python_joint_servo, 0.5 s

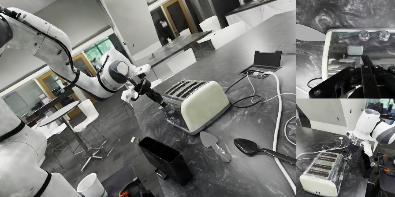R joints -4 6 32 -141 -29 161 45, 482 258 188, 30 3 -95, -11 99 0, 0. Camera 333 -548 505, 12 95 -30, 83 -26 -49
arm.servo_j([-0.075, 0.110, 0.552, -2.459, -0.503, 2.806, 0.788])
arm.gripper.move(0.000)

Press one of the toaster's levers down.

arm.servo_j([-0.074, 0.127, 0.546, -2.434, -0.511, 2.793, 0.786])
